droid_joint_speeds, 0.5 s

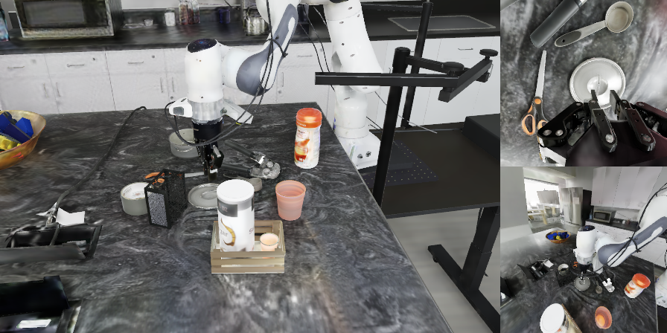R joints 1 19 32 -109 -12 126 19, 527 319 75, 0 1 -100, -31 95 1, 27. Camera 606 1318 685, -16 -85 -51, -98 19 -1

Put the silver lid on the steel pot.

[0.00, 0.00, 0.00, -0.01, 0.00, 0.01, 0.00, 0.70]
